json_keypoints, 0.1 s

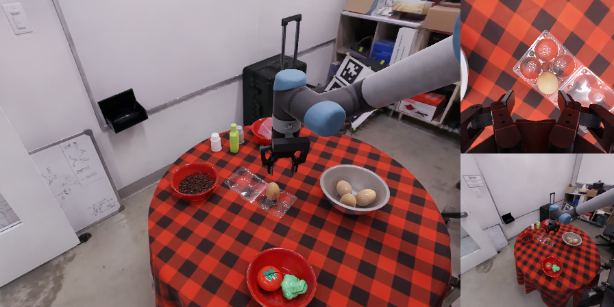R 681 -27 126, 0 0 -100, 62 78 0, 58. Camera 266 503 712, 61 -49 -62, -65 -76 -4
{"arm": {"points": [681.1, -27.0, 246.0, 657.2, -58.0, 126.0, 705.7, 3.5, 126.1]}}

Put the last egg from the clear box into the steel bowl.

{"arm": {"points": [702.1, -10.8, 236.1, 680.5, -43.5, 116.1, 724.5, 21.5, 116.1]}}
